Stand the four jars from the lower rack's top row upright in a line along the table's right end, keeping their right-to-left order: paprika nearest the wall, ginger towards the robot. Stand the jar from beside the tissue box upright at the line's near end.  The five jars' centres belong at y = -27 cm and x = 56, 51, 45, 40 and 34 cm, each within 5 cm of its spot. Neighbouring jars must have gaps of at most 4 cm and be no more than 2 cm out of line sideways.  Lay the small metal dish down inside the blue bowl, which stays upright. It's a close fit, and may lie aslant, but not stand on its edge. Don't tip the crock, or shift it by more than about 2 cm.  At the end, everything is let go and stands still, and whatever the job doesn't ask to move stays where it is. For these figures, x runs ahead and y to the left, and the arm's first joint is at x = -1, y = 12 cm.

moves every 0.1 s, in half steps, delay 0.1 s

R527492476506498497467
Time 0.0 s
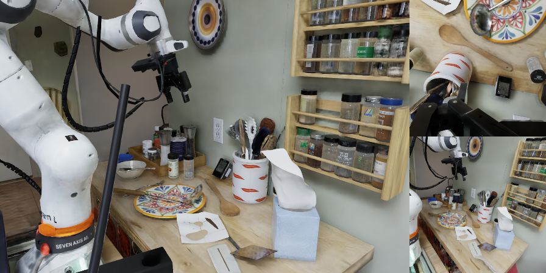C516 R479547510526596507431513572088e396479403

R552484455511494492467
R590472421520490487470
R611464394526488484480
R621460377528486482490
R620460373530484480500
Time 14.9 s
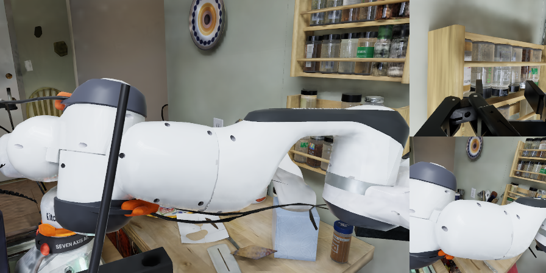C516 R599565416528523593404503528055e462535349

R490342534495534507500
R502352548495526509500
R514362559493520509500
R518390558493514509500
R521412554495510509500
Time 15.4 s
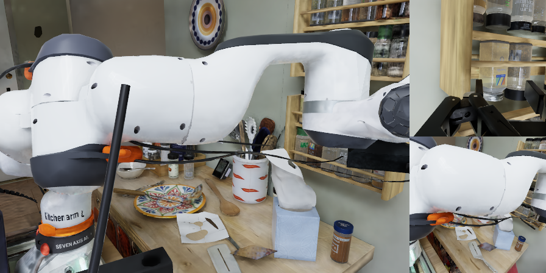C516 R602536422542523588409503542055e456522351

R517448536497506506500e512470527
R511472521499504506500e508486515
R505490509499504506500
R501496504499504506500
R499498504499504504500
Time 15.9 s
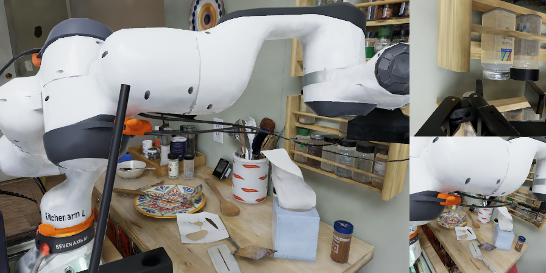C516 R604529426543525587410502543055e458517355

R499500506
R499500506
R497500508
R495500509
R495502507
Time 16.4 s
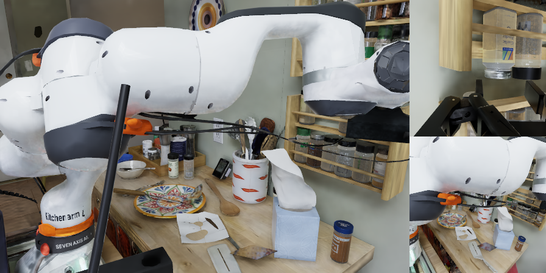C516 R604529426543525587410501545055e458517355

R496504503
R496504499
R497502496
R497502496
R497502496
R497502496
hold
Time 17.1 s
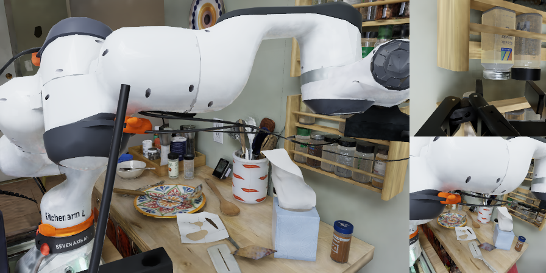C516 R604529427544526586411501545055e458516355

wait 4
R511500523
R522502545
R532504560
R539506567
R540510557
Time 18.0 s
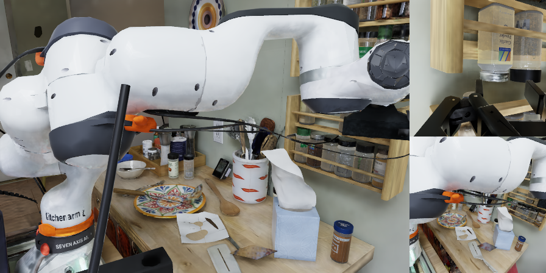C516 R605529434543526587410501544055e460516357

R540510543
R536510528
R535508520
R528506512
R523504507
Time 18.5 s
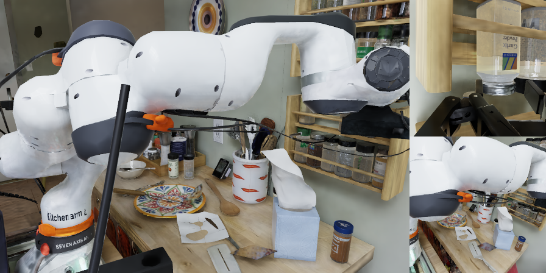C516 R609531441543526586410502544055e465517360

R520502501
R518500500
R518500500
R516500502
R510500503
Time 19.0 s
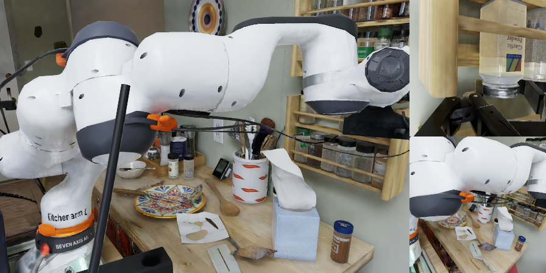C516 R610532441544526586411501545055e466517361

R506500501
hold
hold
hold
R496500501
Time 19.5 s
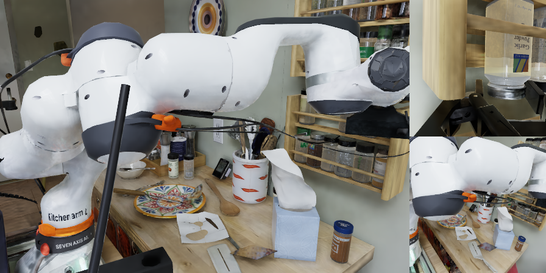C516 R612532441544526586411501545055e467517362

R496500501
R496500501
R496500501
R496500501
R496500501
R496500501
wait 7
R498496500500500500460
R498498500500500500460
R498500500500500500460
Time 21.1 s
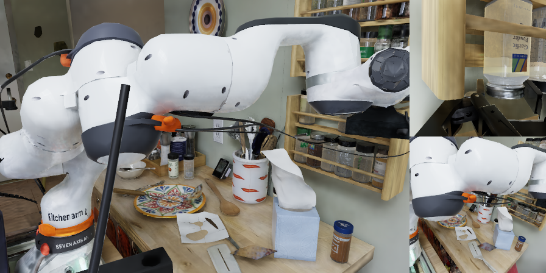C516 R611531441543526586411501545043e467518362

R500500500500500500460
R500500500500500500460
R500500500500500500460
R496496497503500496490
R491490493507500491490
R484484488510500487490
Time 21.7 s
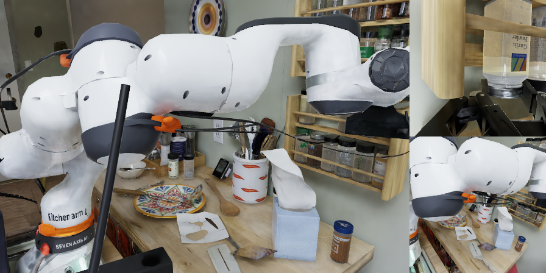C516 R611531441543525587410501544043e466519360

R482480486513502480490
R482478484519504473490
R482478486522504469490
R480478488526504466490
R478478489528506466490
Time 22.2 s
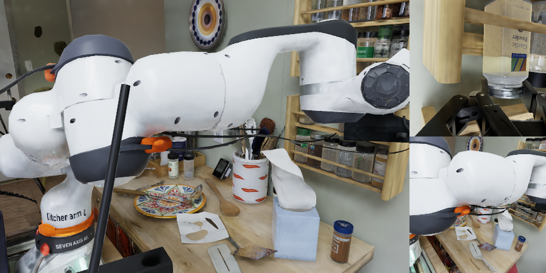C516 R608528437546513588411509545043e463526354

R478478489532506466490
R476478489532506466490
R474478489532506466490
R474478489532506466490
R470472490532504468490
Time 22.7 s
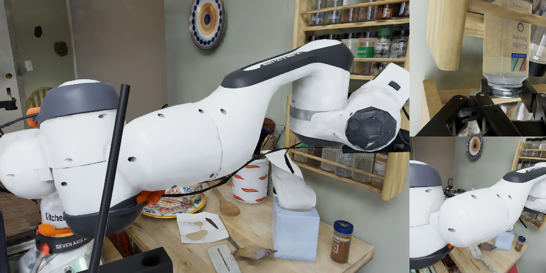C516 R604525434548491587415520549043e461541346

R466468488530502468490
R455456482519498479490e471532478
R442446475509494489490e454476476
R425460466493494507490
R414480459477494521490
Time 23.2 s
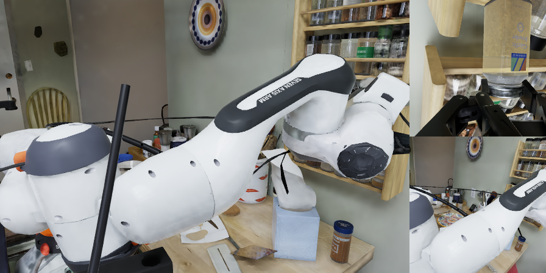C516 R597517427544474586417524550043e456549342

R425524455467490537490
R440560456460486546490
R470600456454480550490
R496626452452476551490
R516650452454474546490
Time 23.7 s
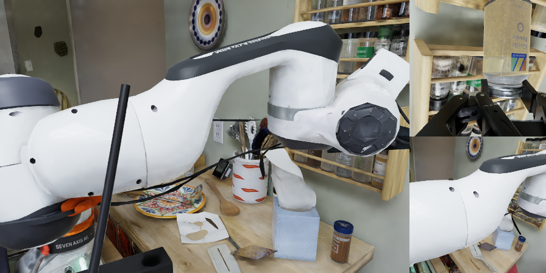C516 R584523416536499593408515536043e444535339

R526662450457474542490
R524670467466480533490
R521674479475486525490
R512674496484492516490
R504672503491496509490e528552496
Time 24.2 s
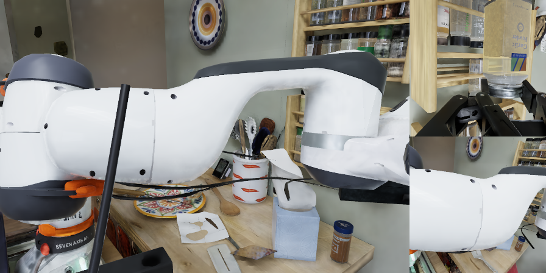C516 R584556409522524595402500522043e450532343

R499666510e519568487
R496664515
R498658518
R503654522503504496490
R505646524503504496490
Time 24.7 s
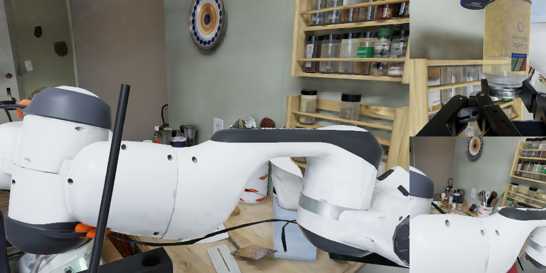C516 R581588411518527594402498519043e453542341

R509640523501504494490
R511622519501504494490
R514608512501504494490
R517580504501506494490
R520558495499506496490
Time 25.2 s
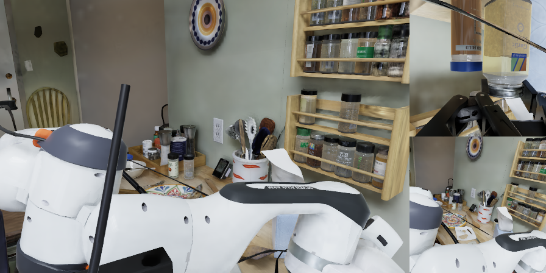C516 R579611416517526595402498519043e455553341

R521534491499506496490e515506508
R523518489497504496490e515496508
R523508489497504494490
R521508489497504496490
R517508490497504496490
